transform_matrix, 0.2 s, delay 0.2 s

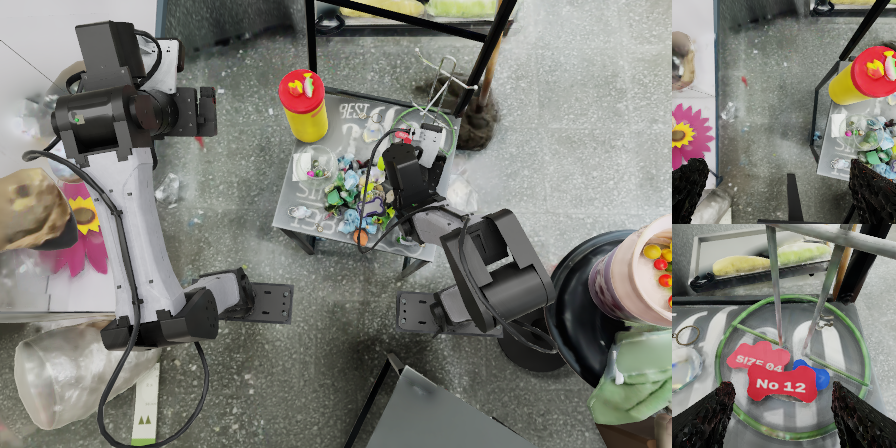R 335 -133 41, 79 -14 -60, -19 -98 -2, 66. L 273 261 318, 46 2 -89, 3 -100 -1, 94. Camera -30 -17 982, 20 4 -98, 6 -100 -3
right matrix: 0.586 -0.188 0.788 0.335 -0.133 -0.982 -0.136 -0.133 0.799 -0.025 -0.600 0.041; gripper: 0.066
left matrix: 0.885 0.032 0.464 0.273 0.025 -0.999 0.021 0.261 0.464 -0.007 -0.886 0.318; gripper: 0.094

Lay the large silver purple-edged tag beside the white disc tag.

right matrix: 0.736 -0.031 0.677 0.265 -0.031 -0.999 -0.011 -0.115 0.677 -0.013 -0.736 0.045; gripper: 0.065
left matrix: 0.885 0.032 0.464 0.273 0.025 -0.999 0.020 0.261 0.465 -0.006 -0.886 0.318
